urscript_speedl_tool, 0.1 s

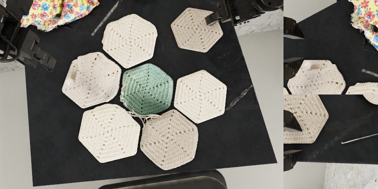R 192 824 490, -10 94 33, 96 1 28, 42. L -338 754 319, 0 100 0, 96 0 -29, 43. Camera 853, -6 96 28, 100 6 0

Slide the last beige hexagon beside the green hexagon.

speedl(in_tool([0.001, 0.006, -0.005, -0.02, 0.01, 0.02]), a=5) # right
rq_move(255) # right
speedl(in_tool([0.000, 0.000, 0.000, 0.00, 0.00, 0.00]), a=5) # left
rq_move(152) # left
